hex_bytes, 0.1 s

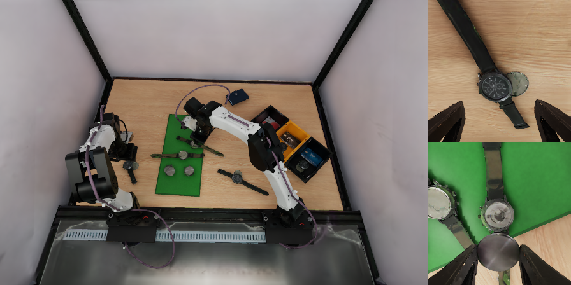R -38 902 535, -19 98 10, 45 0 89, 39. L -343 912 437, 0 100 3, 100 0 -2, 65. Camera 972, 3 87 50, 100 -3 0

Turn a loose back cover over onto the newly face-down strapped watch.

7F980280D7F77FA7FAA5A8008008007FC80B8004A9
